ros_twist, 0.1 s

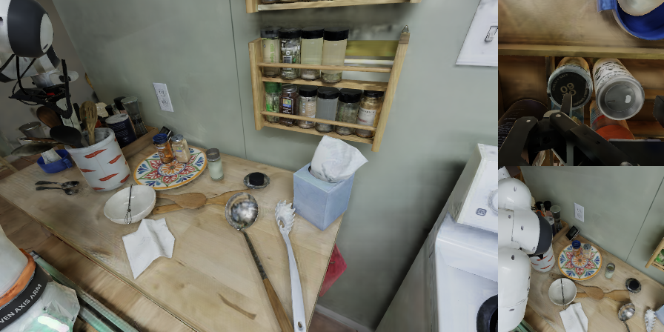R 446 507 135, 0 -3 -100, -2 100 -3, 81. Camera 32 -528 525, 68 43 -59, 48 -87 -8

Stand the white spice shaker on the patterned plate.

twist: {linear: {x: 0.000, y: 0.001, z: -0.024}, angular: {x: 0.00, y: 0.00, z: 0.00}}
gripper: {position: 0.080}
